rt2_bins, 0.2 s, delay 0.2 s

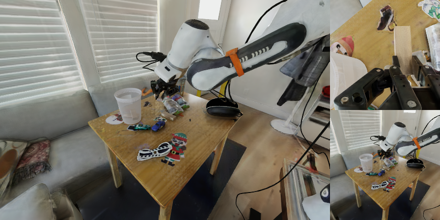R 732 53 93, 50 -11 -86, -64 -72 -28, 24. Camera 384 514 376, 48 -70 -52, -82 -57 1

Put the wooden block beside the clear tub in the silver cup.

0 128 114 139 145 129 106 255
